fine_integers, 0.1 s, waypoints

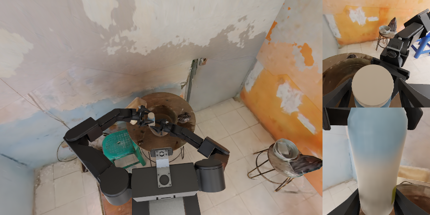R 439 37 242, 42 91 0, 91 -42 0, 43. L 437 36 332, 1 -92 -38, -100 -2 1, 64. Camera -164 7 1325, 56 -3 -83, -10 -99 -3
43888,3718,24162,-15187,-9691,-15239,4273,43717,3608,33159,15159,-14690,9974,6449

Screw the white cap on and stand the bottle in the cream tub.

43840,3721,24150,-15288,-9705,-15172,0,43487,3620,35400,16685,-14773,9994,6568
